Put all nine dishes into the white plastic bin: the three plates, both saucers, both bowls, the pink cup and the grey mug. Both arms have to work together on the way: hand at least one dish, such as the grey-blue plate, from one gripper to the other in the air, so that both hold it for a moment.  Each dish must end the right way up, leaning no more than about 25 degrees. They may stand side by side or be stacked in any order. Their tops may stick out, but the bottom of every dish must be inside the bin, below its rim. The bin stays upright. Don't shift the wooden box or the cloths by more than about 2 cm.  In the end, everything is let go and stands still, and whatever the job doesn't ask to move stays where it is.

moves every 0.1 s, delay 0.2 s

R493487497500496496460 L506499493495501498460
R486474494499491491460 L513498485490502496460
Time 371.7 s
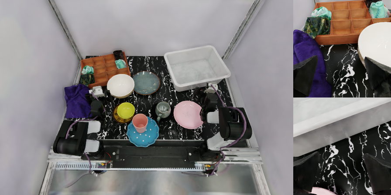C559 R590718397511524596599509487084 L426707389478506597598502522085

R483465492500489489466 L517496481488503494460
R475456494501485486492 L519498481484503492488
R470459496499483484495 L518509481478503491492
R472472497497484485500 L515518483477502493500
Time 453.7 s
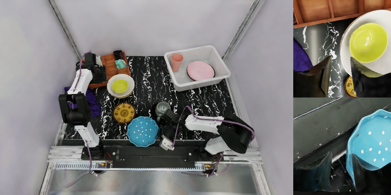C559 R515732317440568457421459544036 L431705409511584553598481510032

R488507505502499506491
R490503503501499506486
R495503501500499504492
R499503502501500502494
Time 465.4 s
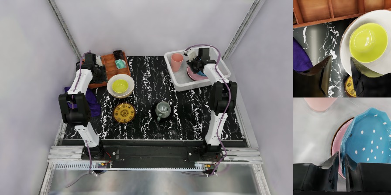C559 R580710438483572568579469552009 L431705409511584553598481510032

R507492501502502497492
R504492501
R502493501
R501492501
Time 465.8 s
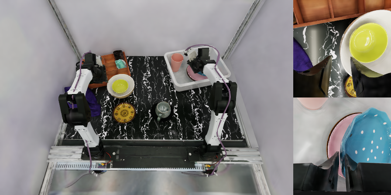C559 R582710438489572569580466549009 L431705409511584553598481510032

R500493501
R500493500
R500495500
R500496499
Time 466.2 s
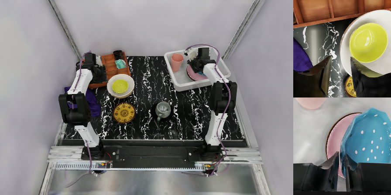C559 R582709439489571569580465549009 L431705409511584553598481510032

R500496499
R499509496
R499523493
R499532492
R498539491
R498537493
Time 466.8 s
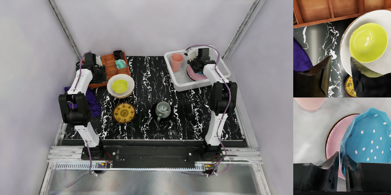C559 R582710439489570570580464548009 L431705409511584553598481510032

R498531497
R498522499
R498519499
R497527497498500501514
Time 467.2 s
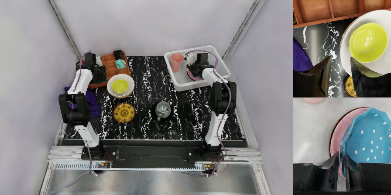C559 R582716437489570570580464548009 L431705409511584553598481510032

R496537494497500500505
R495542492496500500506
R498551485492501501500
R498557478486501502500
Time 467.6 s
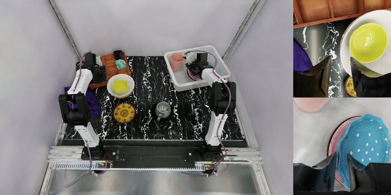C559 R581714441489564576579459546017 L431705409511584553598481510032

R497563472482501503500
R497565469479501504500
R497567467478501504500
R497569466477501504500
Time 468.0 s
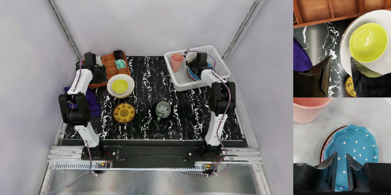C559 R581710445491556582578453541015 L431705409511584553598481510032

R496569466477500504506
R496565468478500504506
R498555473481501504500
R498544480484500504500
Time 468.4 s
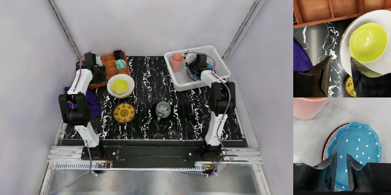C559 R582714443491559580578454543018 L431705409511584553598481510032

R495522482488500503500
R490500483491499502500
R484480483492500501500
R479458487495500500500
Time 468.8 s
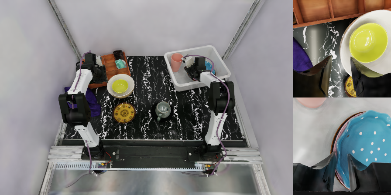C559 R581723438490567573580461547020 L431705409511584553598481510032

R470436489
R464415494
R474425495503500500500
R479439489503499500500
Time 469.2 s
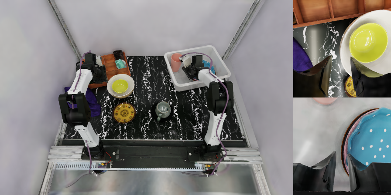C559 R575718436488572568579465550020 L431705409511584553598481510032

R484457481501498499500
R477467474501495498512
R470465471503492498512
R464461469506489498509
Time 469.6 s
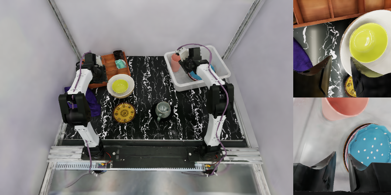C559 R567704435486571569578465551022 L431705409511584553598481510032

R464465466507487498500
R466471466507487497500
R468476467507486497500
R465477469509484498500
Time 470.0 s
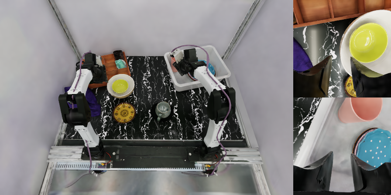C559 R556698426480569569573463558032 L431705409511584553598481510032

R464477470510483498500
R464476471511483499500
R463475471512482499500
R463477471512482499500
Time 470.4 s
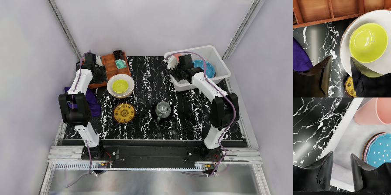C559 R547697415473569567564461566032 L431705409511584553598481510032

R464479470512482499500
R463480470512481500500
R463481470511481500500
R463483470511481500500
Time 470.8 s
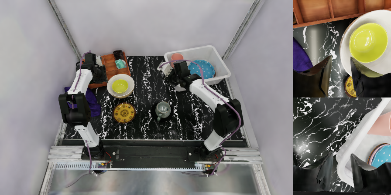C559 R535696404462565566551456574032 L431705409511584553598481510032

R463483470512481500500
R463485469512481500500
R464487468512481500500
R464487469512481501500
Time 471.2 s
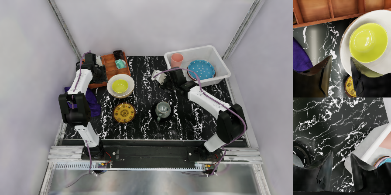C559 R524697394451562561537451579032 L431705409511584553598481510032

R464489469511481501500
R463489470511480501500
R463491470512480501500
R464493470512481501500
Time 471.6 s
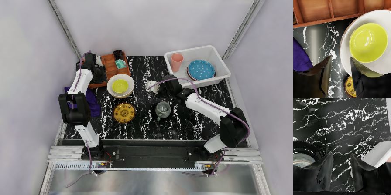C559 R516698385443560556525447581032 L431705409511584553598481510032

R464495469511481501500
R464494470511481502500
R464495471511481502500
R465499471511482502500
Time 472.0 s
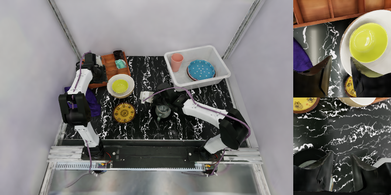C559 R506702375435559548509443582032 L431705409511584553598481510032

R464503471511482502500
R464506471510482502500
R464511472509482501500
R465515473509483501500
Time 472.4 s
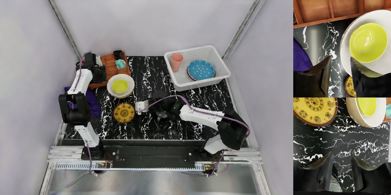C559 R496704365427555540496438578032 L431705409511584553598481510032

R465516472509483501500
R465516472509483501500
R466515473508484501500
R468513476508485502500
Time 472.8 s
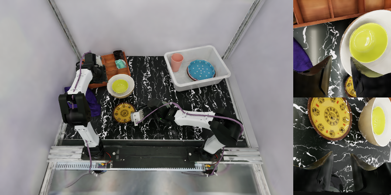C559 R487711356422555531483434574032 L431705409511584553598481510032

R475509482507488502500
R479507485506490502500
R482505487506491503500
R482505487505491503500
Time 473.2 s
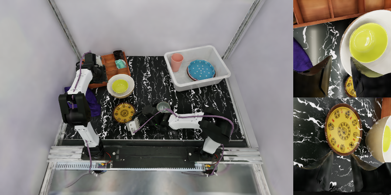C559 R480717350420554524474432568032 L431705409511584553598481510032

R484506487504492502500
R486504489504493501500
R488501491504494501500
R489500492504494502500
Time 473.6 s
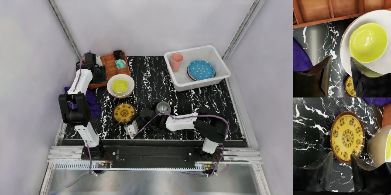C559 R476721346418553520471430565032 L431705409511584553598481510032

R488500492504494502500
R488502491504494502500
R489502491503494501500
R491500493503495501500
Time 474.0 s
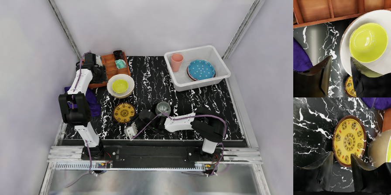C559 R474722345417553519469429564032 L431705409511584553598481510032

R493497495503496501500
R494496496503496501500
R494496496502496501500
R494496496502497501500
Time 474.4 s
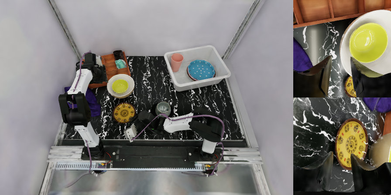C559 R474723344417553518468429563032 L431705409511584553598481510032

R494496497502497501500
R495496498
R496496500
R497496501
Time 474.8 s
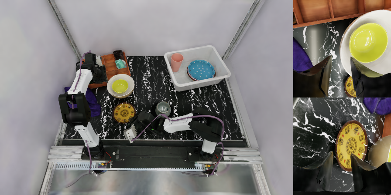C559 R473723343417553517466428561032 L431705409511584553598481510032

R497496502
R497497502
R498497501
hold
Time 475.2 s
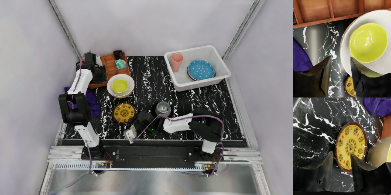C559 R472723343416553516466428560032 L431705409511584553598481510032

hold
hold
R497513503
R493526505
R493525505
